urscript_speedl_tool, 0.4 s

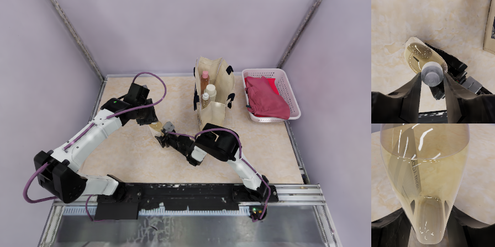R -164 805 407, -79 3 61, 61 0 80, 46. L -172 665 406, 15 84 52, 97 -23 10, 30. Camera 854, -3 86 50, 100 3 0

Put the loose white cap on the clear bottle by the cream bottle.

speedl(in_tool([0.000, 0.000, 0.000, 0.00, 0.00, 0.00]), a=5) # right
rq_move(252) # right
speedl(in_tool([-0.007, 0.016, 0.007, -0.10, -0.01, 0.67]), a=5) # left
rq_move(255) # left
